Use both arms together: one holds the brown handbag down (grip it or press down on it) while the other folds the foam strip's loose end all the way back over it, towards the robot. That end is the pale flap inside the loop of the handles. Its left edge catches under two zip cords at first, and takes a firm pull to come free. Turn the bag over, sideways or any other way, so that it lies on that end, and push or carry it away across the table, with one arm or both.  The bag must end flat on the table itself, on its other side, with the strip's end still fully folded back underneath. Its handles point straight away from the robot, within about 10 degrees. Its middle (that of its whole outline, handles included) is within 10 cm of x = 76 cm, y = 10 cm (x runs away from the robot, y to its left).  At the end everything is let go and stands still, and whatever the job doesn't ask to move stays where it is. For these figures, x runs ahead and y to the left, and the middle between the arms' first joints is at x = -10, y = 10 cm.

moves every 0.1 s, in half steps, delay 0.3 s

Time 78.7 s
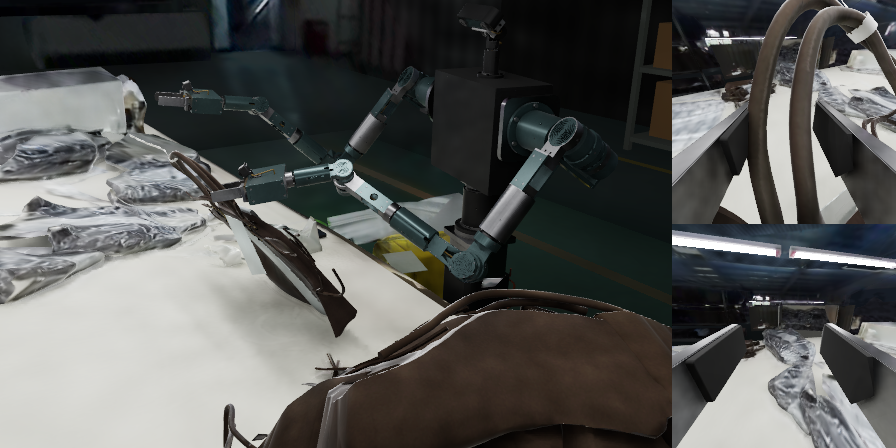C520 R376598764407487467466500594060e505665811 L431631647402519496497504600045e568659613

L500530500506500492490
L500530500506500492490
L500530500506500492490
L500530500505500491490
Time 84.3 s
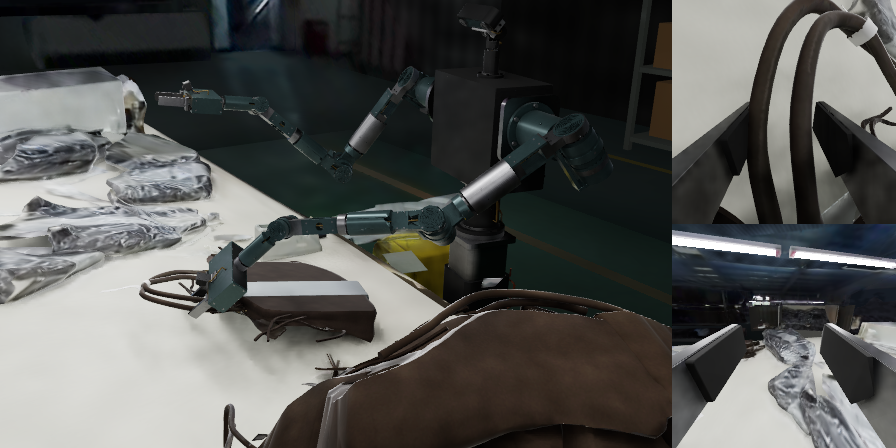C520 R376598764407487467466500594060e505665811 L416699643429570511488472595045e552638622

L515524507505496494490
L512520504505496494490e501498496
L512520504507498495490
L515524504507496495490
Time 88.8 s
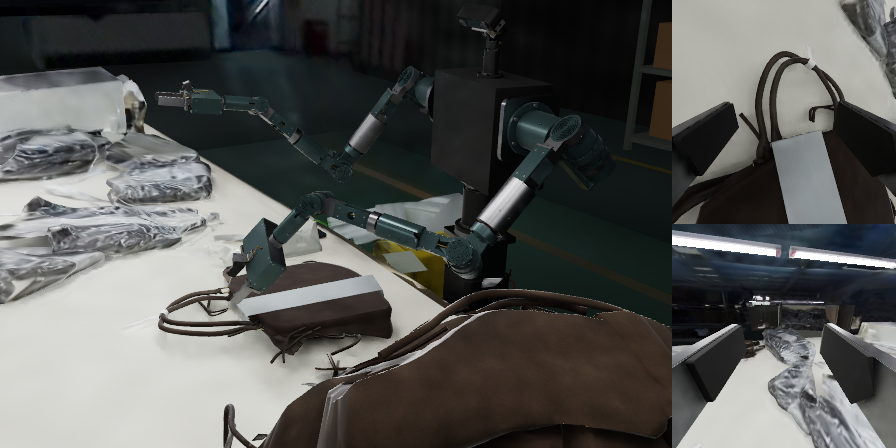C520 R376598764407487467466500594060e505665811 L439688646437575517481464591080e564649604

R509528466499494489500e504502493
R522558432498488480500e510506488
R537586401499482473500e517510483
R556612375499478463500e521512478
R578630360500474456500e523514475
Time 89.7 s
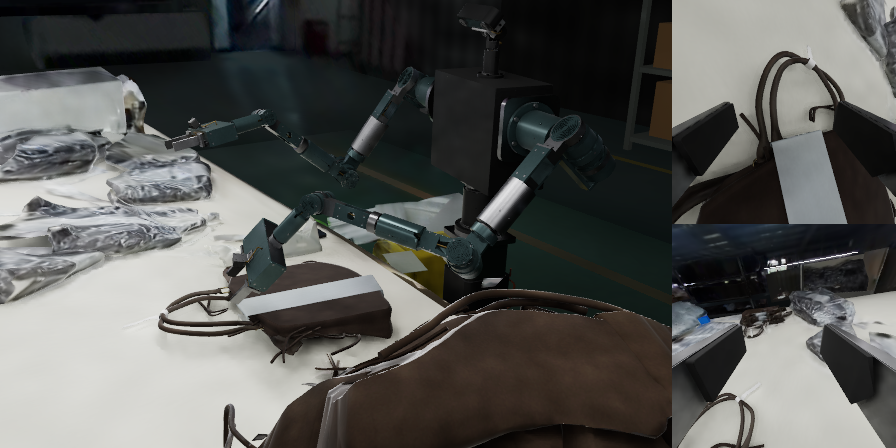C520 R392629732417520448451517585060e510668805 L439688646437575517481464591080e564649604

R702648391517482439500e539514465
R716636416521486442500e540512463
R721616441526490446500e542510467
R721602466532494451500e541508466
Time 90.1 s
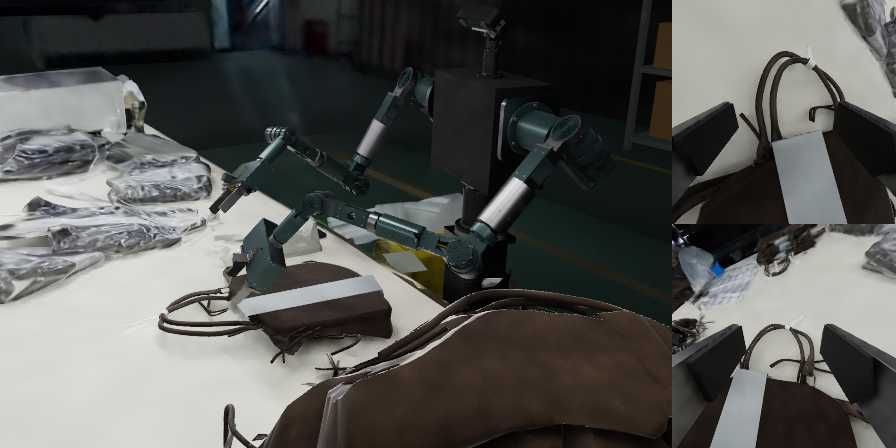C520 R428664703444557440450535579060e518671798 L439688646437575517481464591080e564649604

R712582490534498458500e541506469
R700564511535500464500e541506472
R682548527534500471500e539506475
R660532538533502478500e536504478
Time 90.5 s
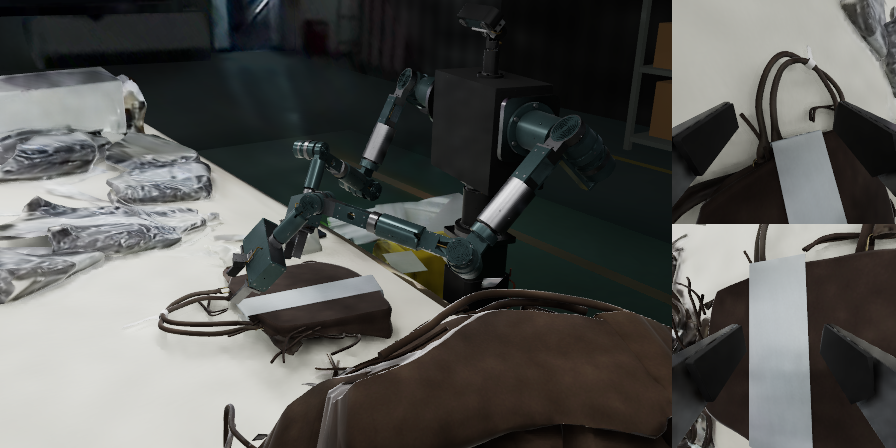C520 R476690693477586454461535585060e526673790 L439688646437575517481464591080e564649604

R638520546533504485500e531502478
R615510545529504490500e528500482
R592504542526504493500e524500483
R569500533521504496500e519498487
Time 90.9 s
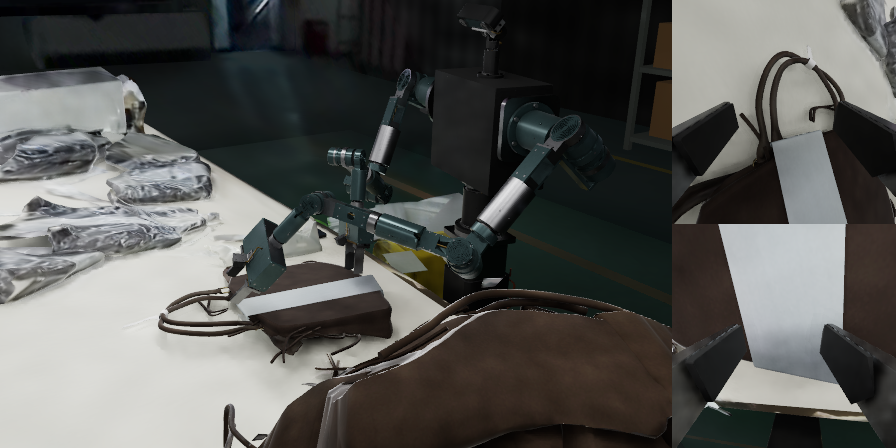C520 R518700701497598483470515594060e535674784 L439688646437575517481464591080e564649604

R547498525514502499500e513500493
R526498516506502499500e508500496
R510498503e503500500
hold
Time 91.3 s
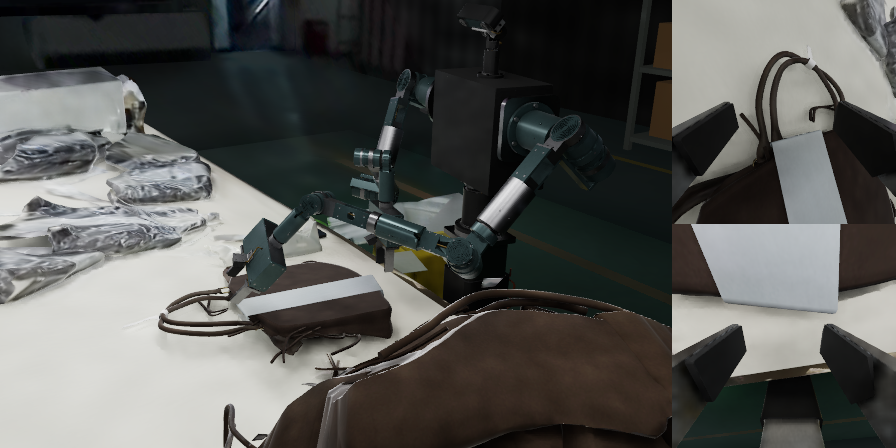C520 R533701709500600498473502596060e539674781 L439688646437575517481464591080e564649604

hold
hold
hold
R500512500500500500512 L500498497
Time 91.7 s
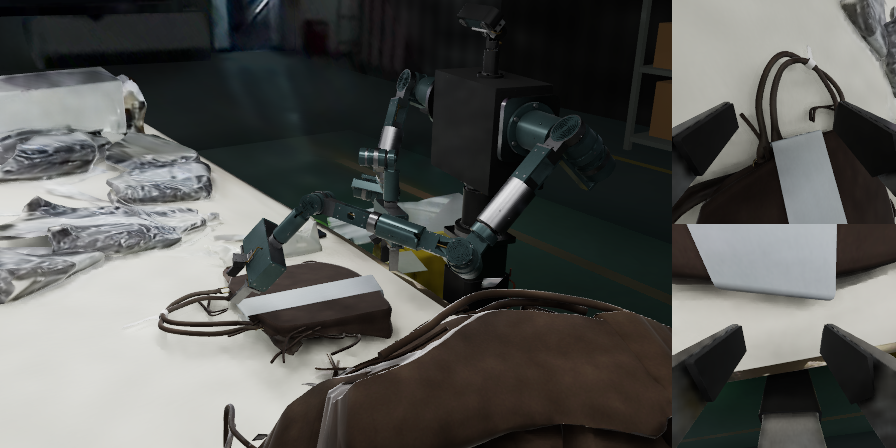C520 R535700710500600499474501597060e540674781 L439688646437575517481464591080e564649604

R499524502502500501512 L501496493499502502500
R499528502 L501494493497502503500
R499528502e480502518 L502494494
R500528503e476500517 L502494494497502500500
R496528502 L502494491496502502500
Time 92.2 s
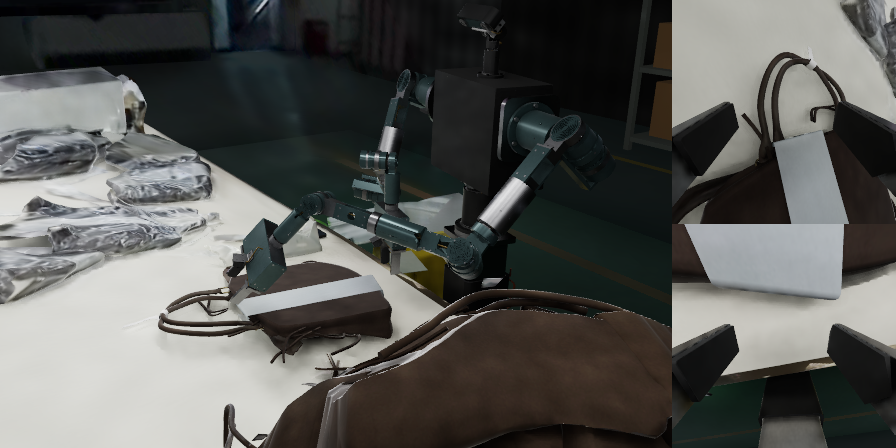C520 R535703709500600499474500596072e540674782 L439687645436575517482464591080e565649603

R499526502 L501494493
R499526502501498498508 L502494494499502502500
R497526500501498498508e486500511 L502492491497504503500
R496526499e481498513 L502492491
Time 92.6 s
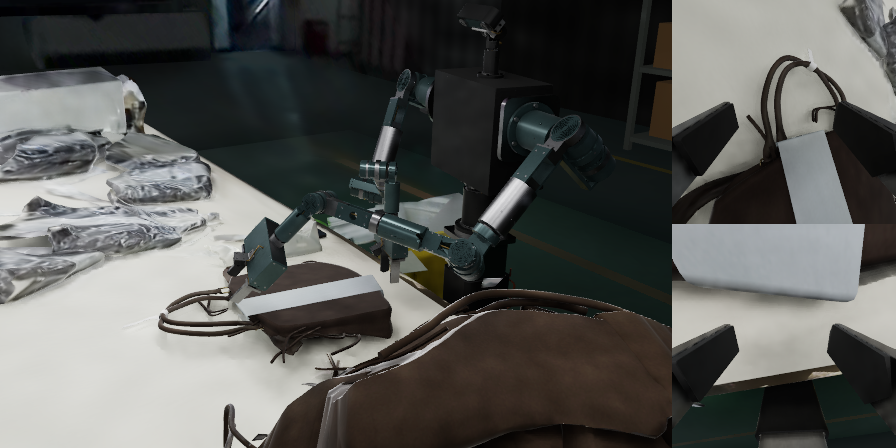C520 R535709709499600500474500597072e537675785 L440686644436575516483465592080e565649602

R493528499 L502494491497502500500
R496528502 L502494491496502502500
R497526500 L502492491
R490522497 L502492491497502503500
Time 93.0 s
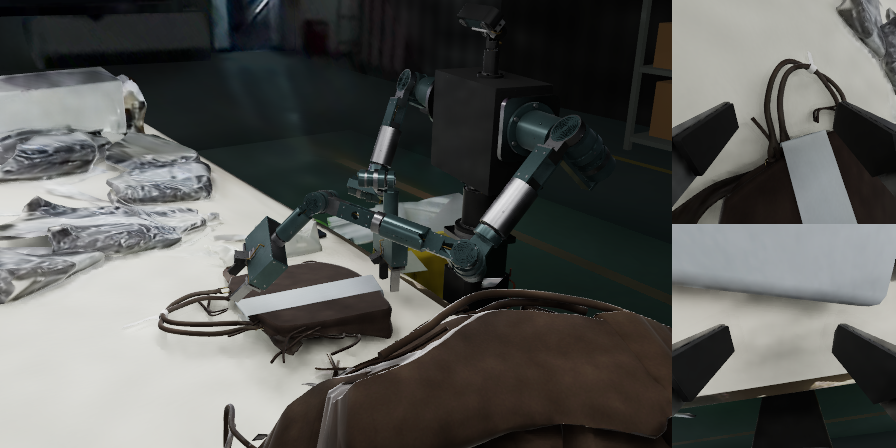C520 R535715709500600500473500596079e536675787 L440685642435574516485467593080e566648600

R481516495e479492504 L502490488496504505500
R478514492e475490503 L503490487496504502500
R475514493 L503490487496504502500
R476510491 L503488490
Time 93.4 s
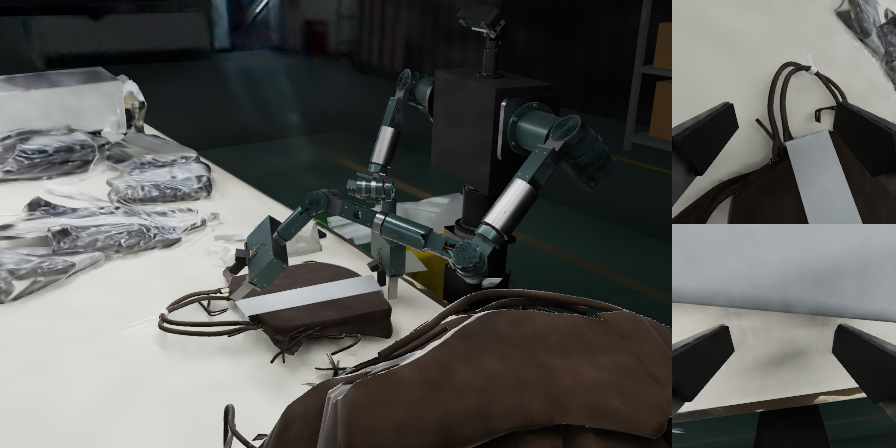C520 R534720708501600500473500596079e535676788 L441683640434573516487469594080e567648599

R475504490 L502492491497502503500
R475500490499500502500 L502492491
R475500490 L502494491497502500500
R474502491e473484496 L502492491496502502500
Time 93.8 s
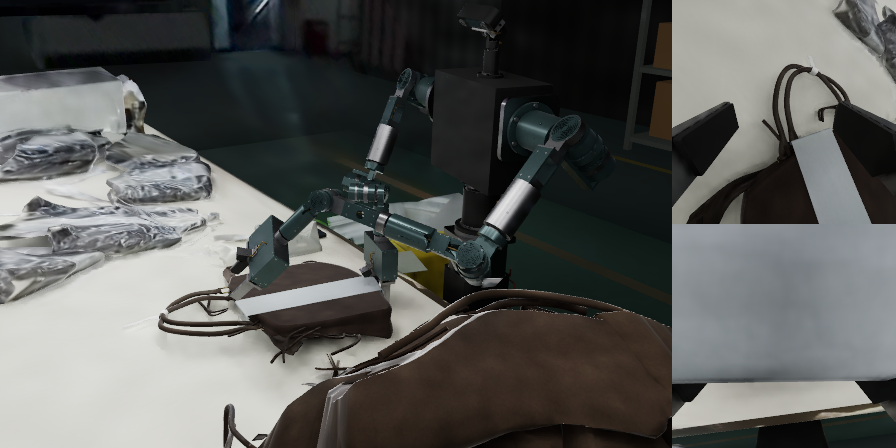C520 R528723707500600501473499596079e532674788 L442681638433573515490471595080e568648596

R478500492e474484497 L501492493e506506499
R475498493499500504500 L502494494499502502500
R475500490 L502494494
R473500488500500503500 L501494493499502502500
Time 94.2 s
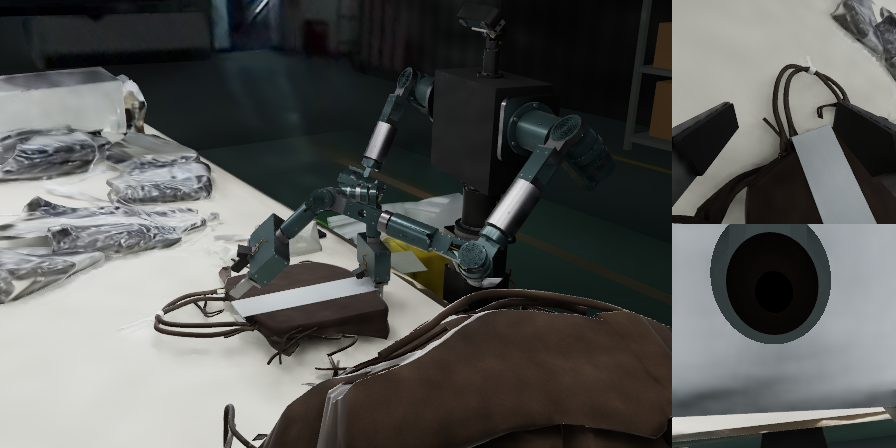C520 R524723704500600500473500596079e528672787 L442679636432572515492473596080e569647595

R473500488499500504500 L501494493496502502500
R475500490 L502494494496502502500
R475500490500500503500e477482494 L502494494
R476498491e475482495 L501494493499502502500
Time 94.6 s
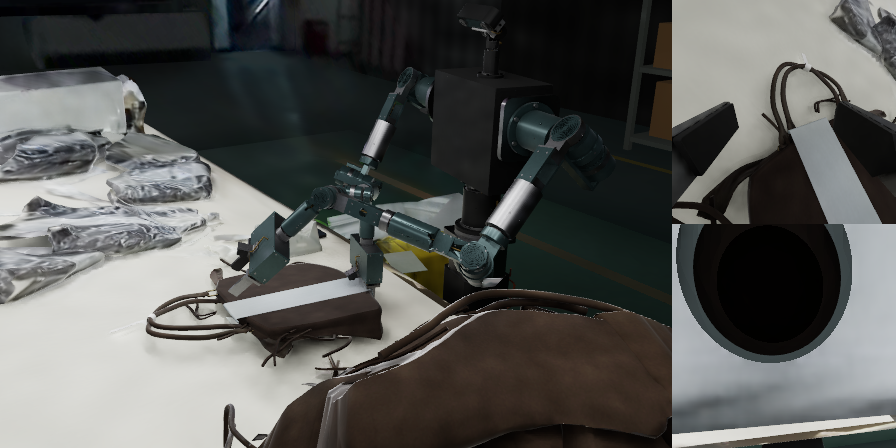C520 R518723703498600500474500596079e526670786 L442677635431571514494474596080e570647594

R474498491499500504500 L501494493
R473500488 L502494491499502502500
R475500490500500503500 L501494493497502503500
R475498490 L501494493496502502500
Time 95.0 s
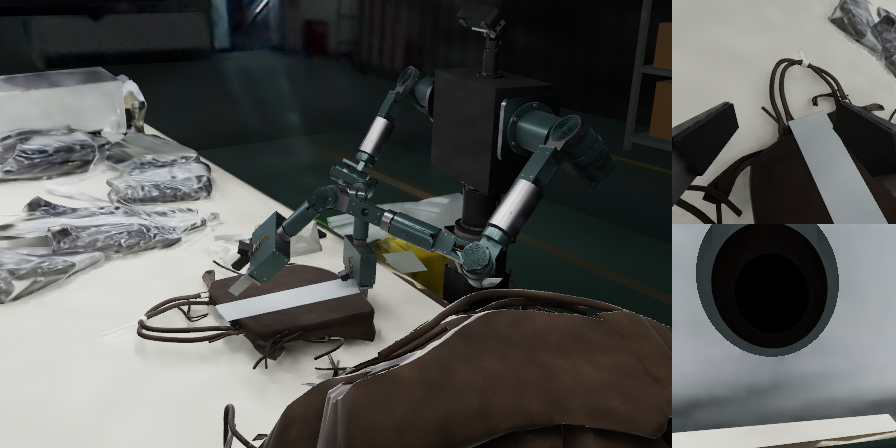C520 R513723701496600499474500596079e522667785 L443677633431571514495476597080e570647593

R473498488499500504500 L504494493
R472500490e481484498 L504492493499502502500
R476500491e480484499 L501494493
R474498491499500504500 L501494493497502503500
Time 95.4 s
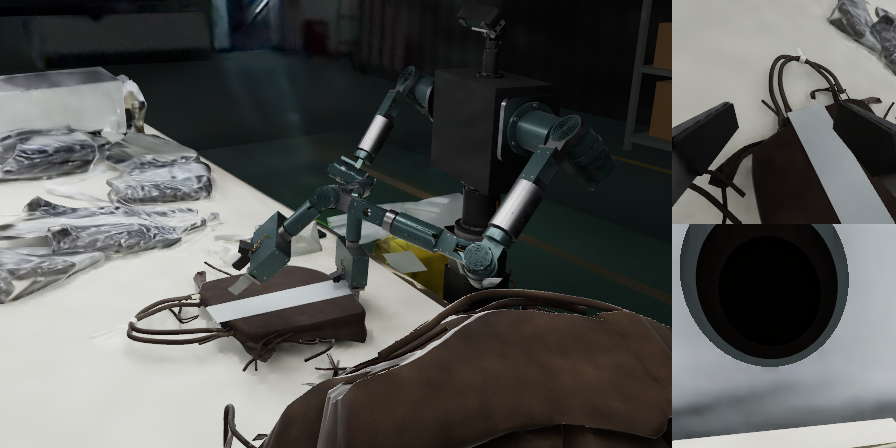C520 R507723699493600499473499596079e520665783 L443675632430570514497478597080e571647591

R475498490 L501494493
R475500490 L502496494497502500500
R473500488499500504500 L502494494
R473500488 L501492493499502502500
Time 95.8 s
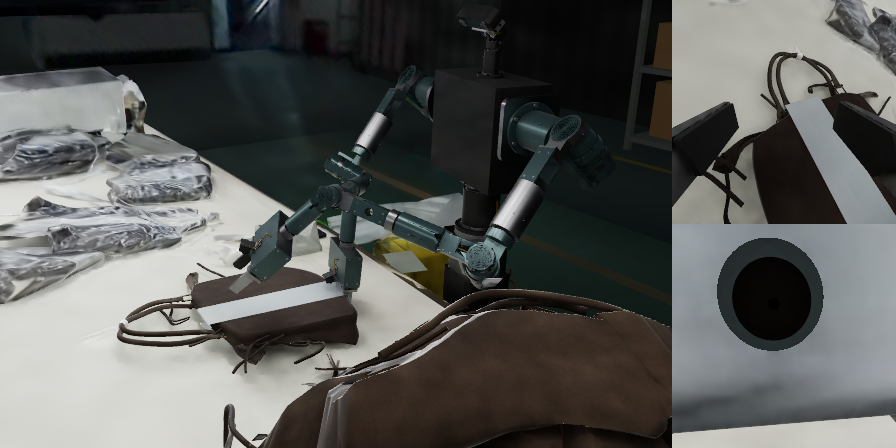C520 R502723696491600498473499596079e518662782 L443674630429569514499479598080e572646590

R475500490e484482495 L502492491497502503500
R476498491497500503500e483482496 L502494491
R474498491 L502496494499502502500
R474500491500500503500 L502494494496504502500
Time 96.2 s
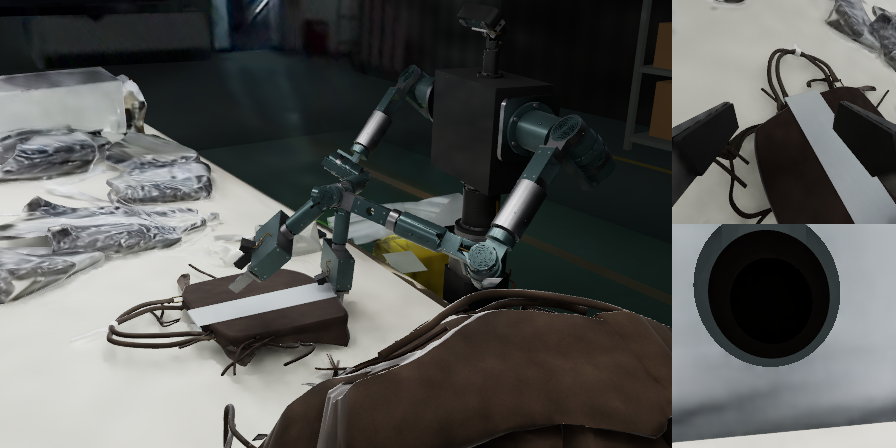C520 R496724694489599498473499596079e516659780 L444673629429569514501481598080e573646589

R472498490 L501494493
R475498490499500504500 L501494493
R475500490 L501492493497502503500
R475500490 L501494493
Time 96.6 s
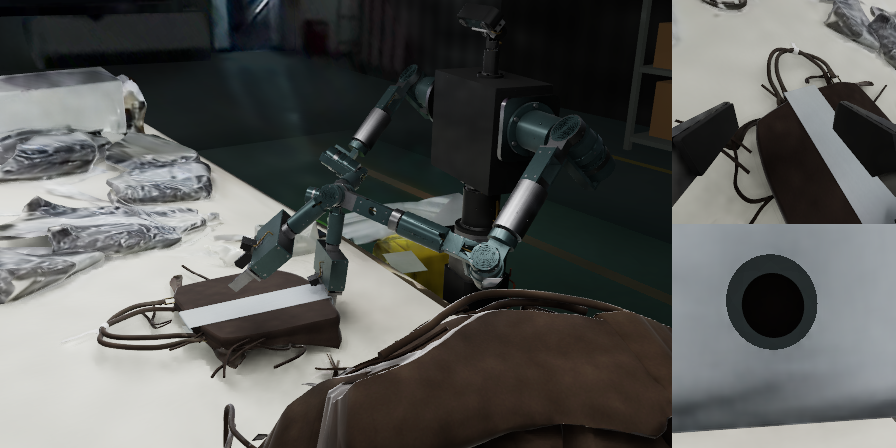C520 R491723692487599497473500596079e514656778 L444672627428568514502483598080e574645587

R478498489500500503500 L502496494
R478498489499502504500 L502494494499502502500
R475498490e488480493 L501492493497502503500
R473500488499500502500e486478491 L502494491496502502500
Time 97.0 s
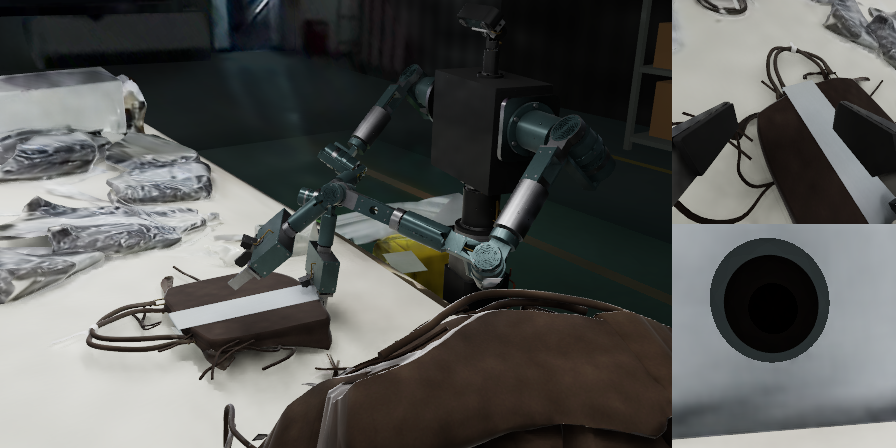C520 R485724690485599497473499596079e513653776 L444670626428567514504484599080e574644586

R472498490499500504500 L502494494
R474498491 L501494493499502502500
R475500490499500504500 L501492493
R476500491 L504494493497502500500
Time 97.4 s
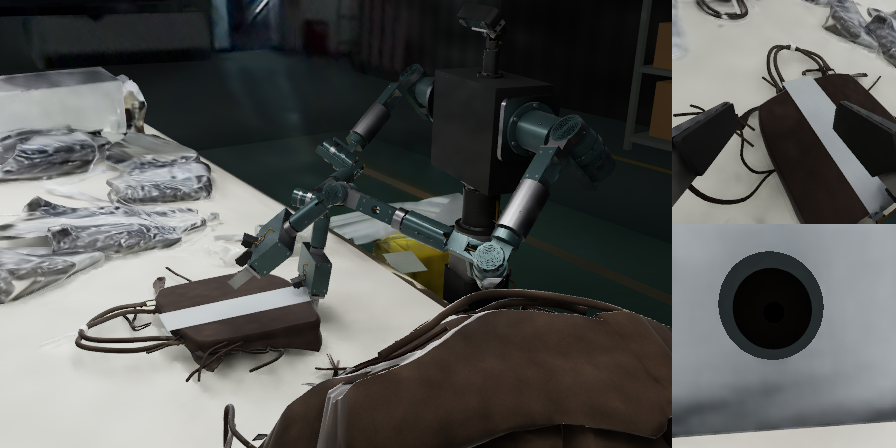C520 R479724687483598496473500596079e512649774 L445669624427567513505486599080e575644585

R478498489 L501494493
R475498490499500502500 L501494493497502503500
R475498490499500504500 L502494494
R475500490 L504496493499502502500
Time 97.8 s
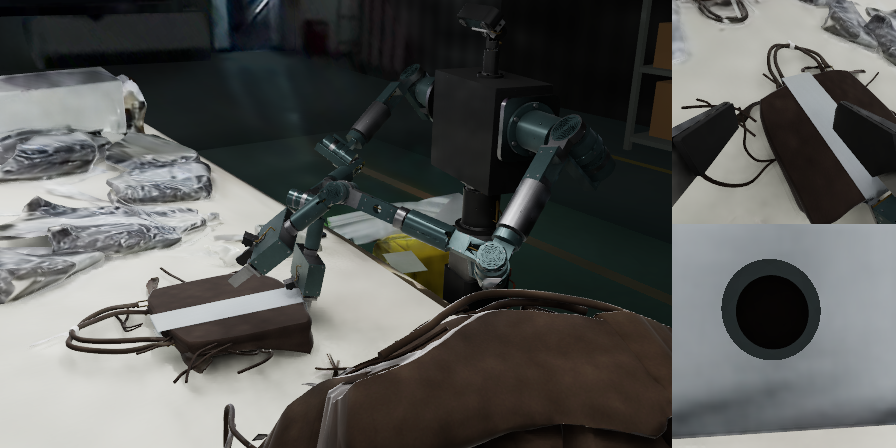C520 R474724686481598495473499596079e511647771 L445667623427566514507487599080e576643583

R476498488499500502500 L502494491
R475498490497500503500 L501494493496502502500
R476498491 L499494494
R498494499e497492497 L502492494499502502500
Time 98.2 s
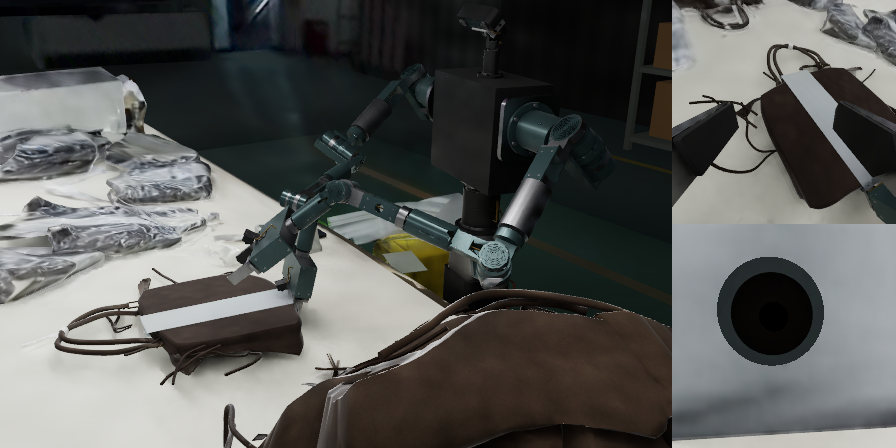C520 R469724683479598495473499596079e512643768 L445665621425565514509489599080e577643582

R517488504 L503492490497502503500
R519488508 L502492488496502502500
R521488509 L502492491497502500500
R521488509 L502490491497502503500
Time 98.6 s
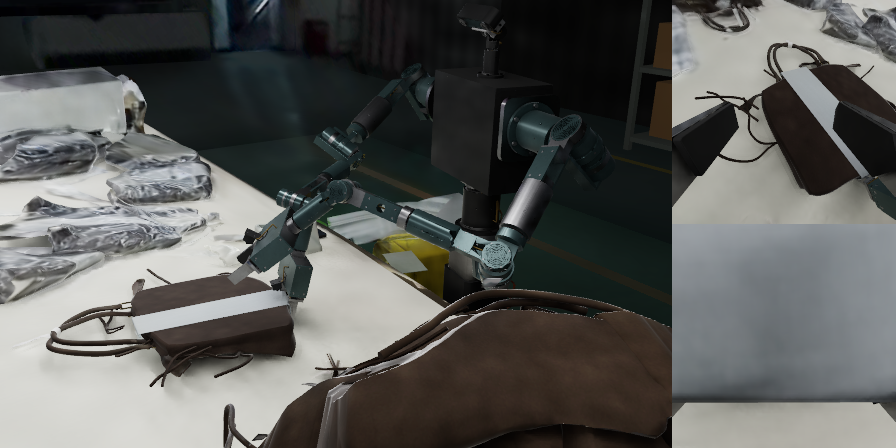C520 R467722681477597493473501596079e511641767 L446664620425565514510491599080e577642581

R513494506 L502494494
R507488504 L502496494499502502500
R509478505 L502494491499504502500
R507478504 L500492490497502500500
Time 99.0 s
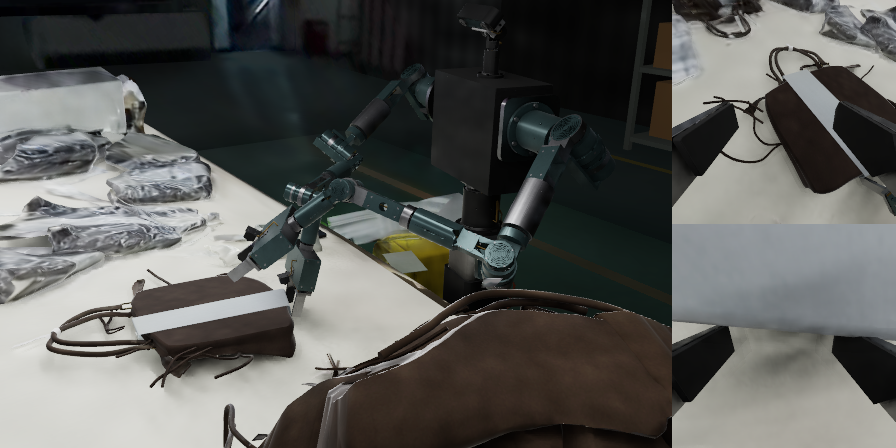C520 R471719683477597493473501596079e510644771 L446662618424564513512493599080e578641579

R507480504 L502492491496502502500
R507482504 L502494494
R506484502 L502496494
R504486501 L501496496499502502500
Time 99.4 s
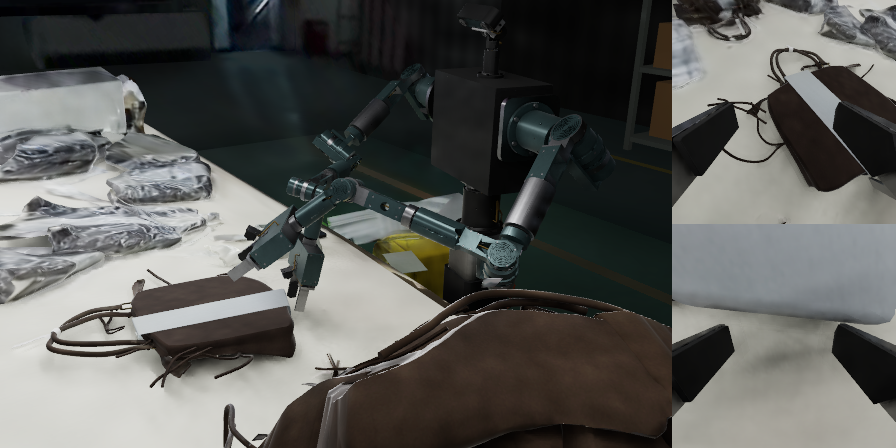C520 R473715684477597493473501596079e509645772 L447661616424563514514495599080e579640578

R503488500e490488502 L499496494
R503488500e489486501 L499496494
R499486502 L501496496499500502500
R499488502 L501496496
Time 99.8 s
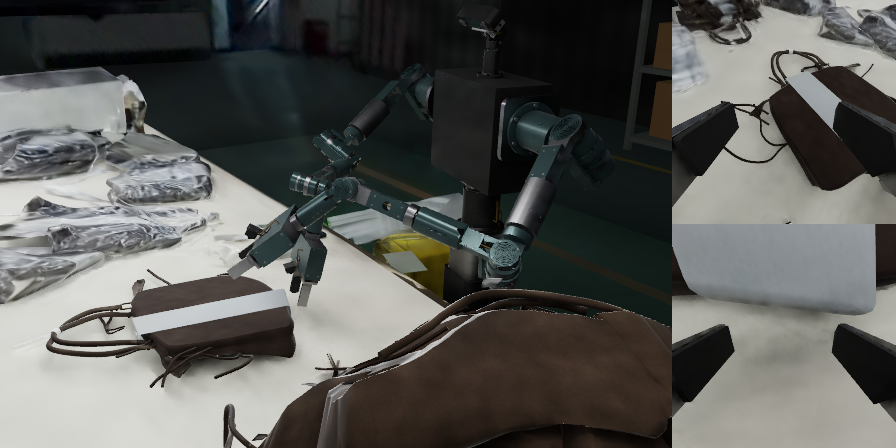C520 R475712684478597493473501596079e508644773 L447660615423562514515497599080e580640577

R500490500 L503496497497502500500
R502490501 L501496496
R502492501
R500494500 L500498497
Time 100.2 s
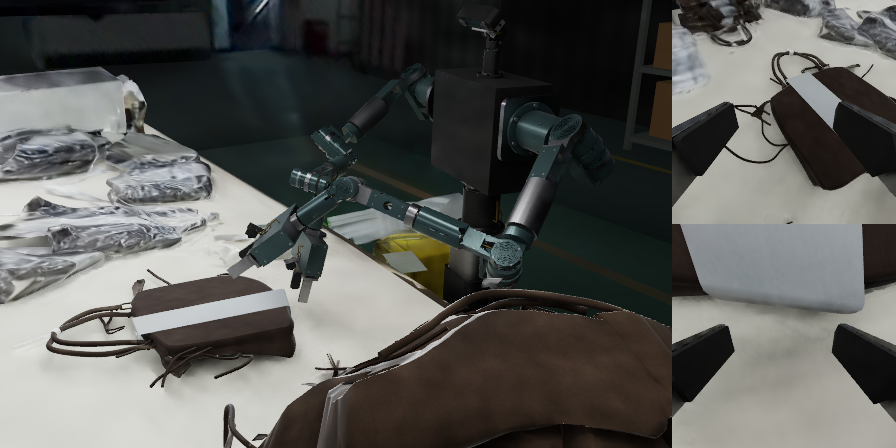C520 R475709684477597493473500596079e507643773 L447659614423562514516498599080e581639576

R500492500
R500492500 L501498498499500502500
R500494500
R500496500 L501498498
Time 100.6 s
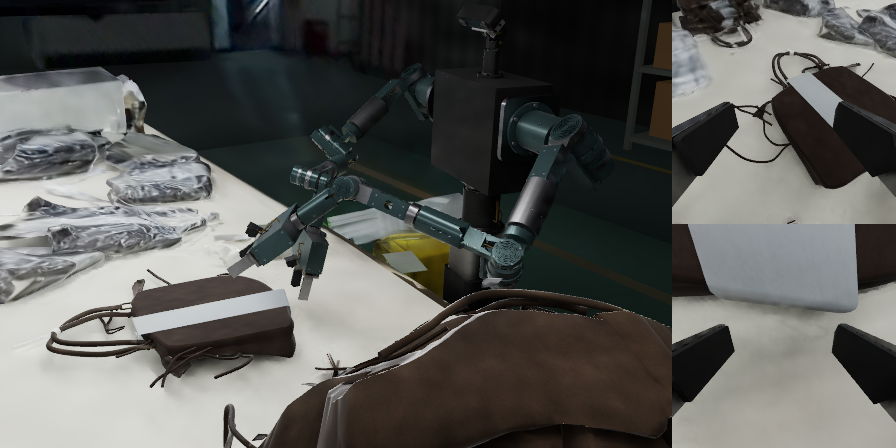C520 R476708684477597493473500596079e506642774 L447659614423562514516498599080e581639576

R500496500
R500496500e492488501
R500494500e492486501 L498500499499502502500
R496494502 L500498497
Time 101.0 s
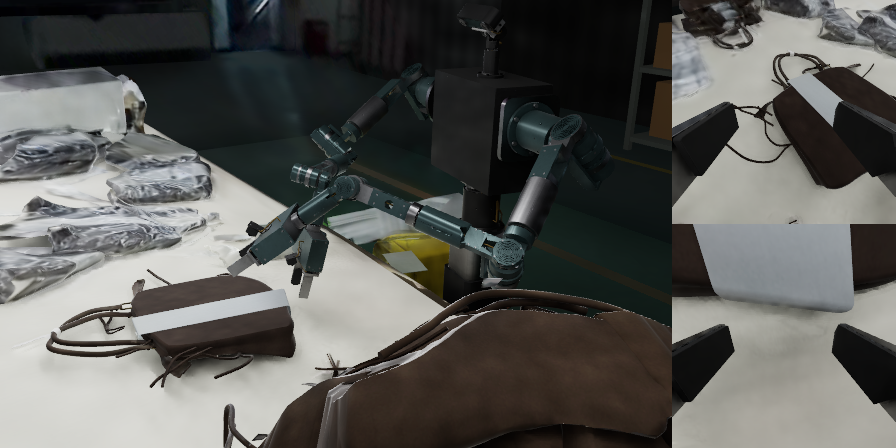C520 R476707684477597493473500596079e506642774 L447658613422562513516499599080e581639576

R500496500
R500496500
R500496500 L500498500
R500494500 L501498498
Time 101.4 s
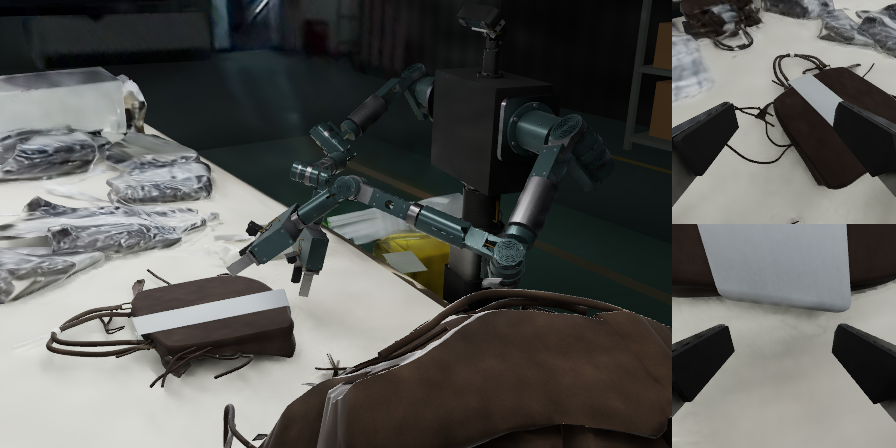C520 R476705684477597493473501596079e505640774 L447658613422561514517500599080e581639575

R500494500
hold
hold
hold
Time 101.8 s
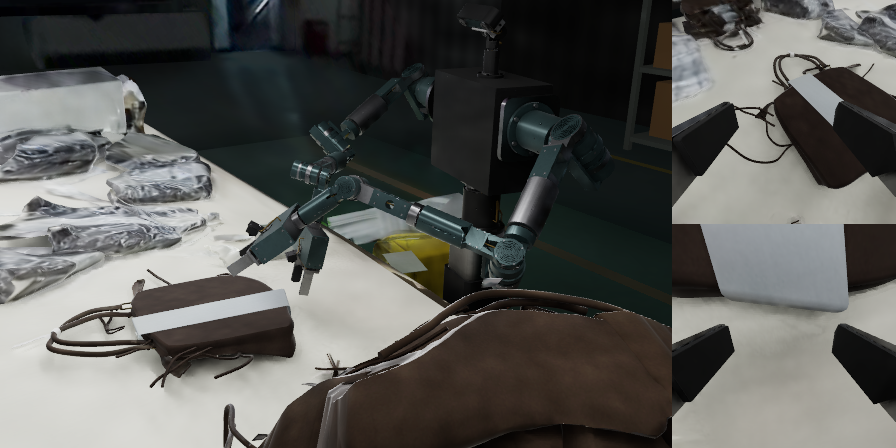C520 R476704684477597493473500596079e505640774 L448658613422561514517500599080e581639575

hold
hold
hold
hold
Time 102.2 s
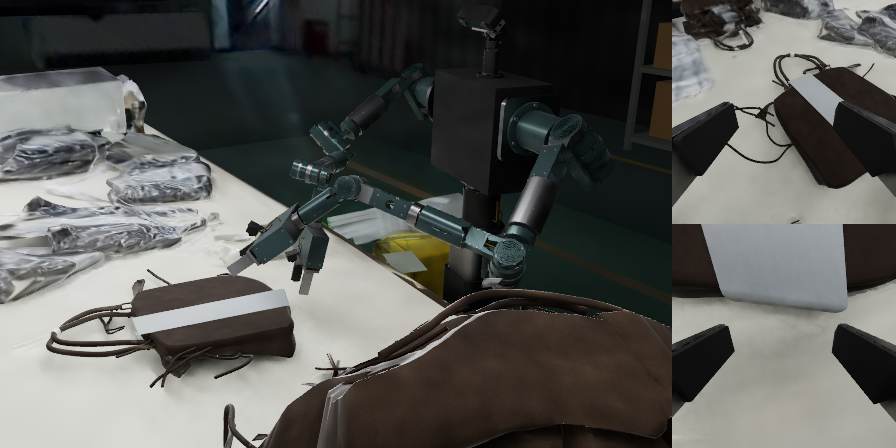C520 R476704684477597493473500596079e504640774 L448658613422561514517500599080e582639575

hold
hold
hold
hold
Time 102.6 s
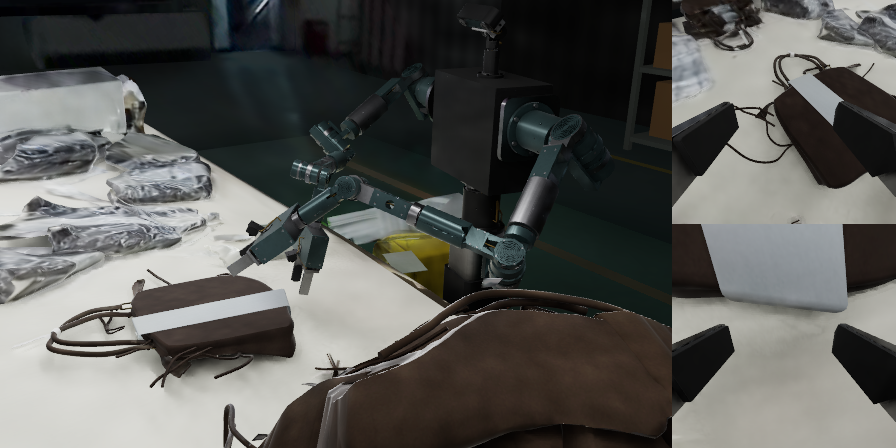C520 R476704684477597493473500596079e504640774 L448658612422561514517500599080e582638575

hold
hold
hold
hold
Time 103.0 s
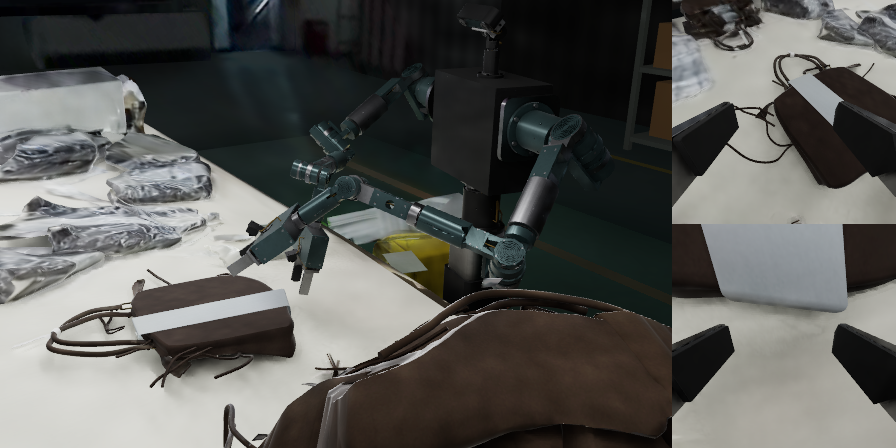C520 R476704684477597493473500596079e504640774 L448657612422561514517500599080e582638575

done
